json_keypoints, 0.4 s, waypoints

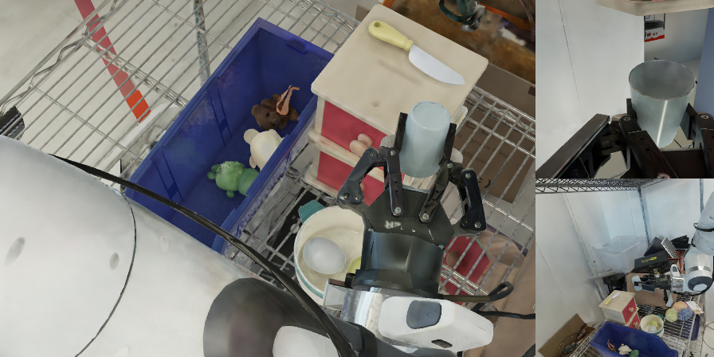R 744 -102 296, 87 46 17, -47 88 3, 42. Camera 357 -240 917, 35 31 -88, 66 -75 0
{"arm": {"points": [639.3, -157.1, 275.5, 758.7, -129.9, 295.0, 729.7, -75.0, 297.0]}}

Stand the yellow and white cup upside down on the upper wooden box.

{"arm": {"points": [707.2, -117.8, 238.1, 811.2, -71.9, 278.3, 800.1, -52.4, 278.2]}}
